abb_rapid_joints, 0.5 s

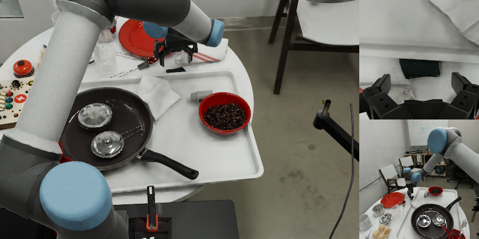R joints -207 -32 79 -135 -91 144, 700 -209 55, -3 0 -100, -16 99 0, 85. Camera -393 -163 1084, 63 -3 -77, -5 -100 0
MoveAbsJ [-206.9,-32.5,79.3,-135.0,-91.1,144.1], vmax, fine, tool0;
g_MoveTo 84.8;

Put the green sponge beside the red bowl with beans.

MoveAbsJ [-207.1,-30.8,79.0,-136.4,-91.1,146.6], vmax, fine, tool0;
g_MoveTo 85.0;
